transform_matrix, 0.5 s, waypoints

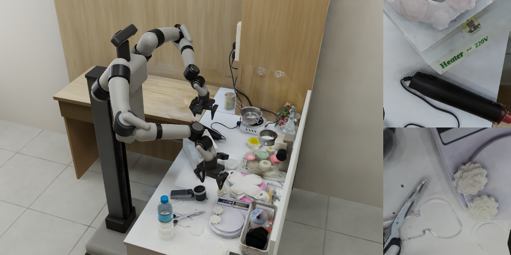R 495 -238 165, 9 -6 -99, 95 -28 10, 89. L 310 184 208, 1 0 -100, -100 -3 -1, 89. Camera 863 -1439 1310, -29 77 -56, 93 36 0
right matrix: 0.285 0.954 0.091 0.495 0.958 -0.281 -0.057 -0.238 -0.029 0.103 -0.994 0.165; gripper: 0.089
left matrix: 0.029 -0.999 0.014 0.310 -1.000 -0.029 0.001 0.184 0.000 -0.014 -1.000 0.208; gripper: 0.089

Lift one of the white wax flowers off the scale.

right matrix: 0.468 0.884 0.015 0.533 0.884 -0.467 -0.007 -0.256 0.000 0.017 -1.000 0.120
